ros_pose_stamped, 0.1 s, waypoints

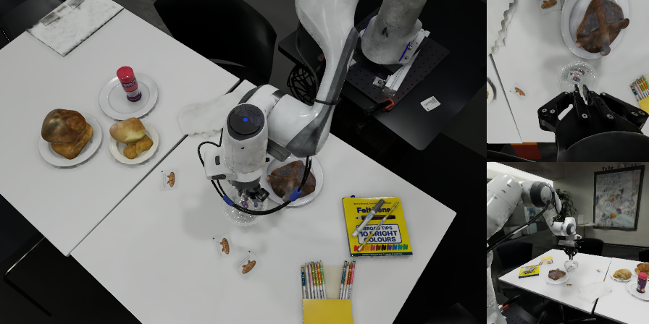R 689 62 106, 0 0 -100, -10 100 0, 17. Camera 960 333 1037, -32 -33 -89, -72 70 0
pose: {position: {x: 0.6887, y: 0.0624, z: 0.1058}, orientation: {x: 0.050, y: -0.999, z: -0.002, w: 0.000}}
gripper: {position: 0.0170}

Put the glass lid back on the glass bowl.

pose: {position: {x: 0.6868, y: 0.0624, z: 0.1054}, orientation: {x: 0.049, y: -0.999, z: -0.002, w: 0.000}}
gripper: {position: 0.0001}
